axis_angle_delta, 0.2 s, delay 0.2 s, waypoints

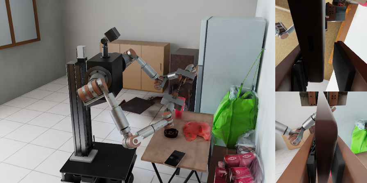R 585 13 260, 14 98 10, 95 -11 -29, 11. L 618 129 329, -20 -96 -18, 95 -15 -27, 23. Base. Head 0 54. Camera 655 -1789 941, -18 92 -34, 98 19 0

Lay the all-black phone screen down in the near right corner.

right position: -0.3 0.1 -0.2; rotation: -0.39 -0.30 0.87 0.5; gripper: 0.0
left position: 0.2 0.0 0.1; rotation: 0.11 0.80 0.59 0.9; gripper: 4.0
base: 0.0 0.0 0.0
head: 0.0 -0.1
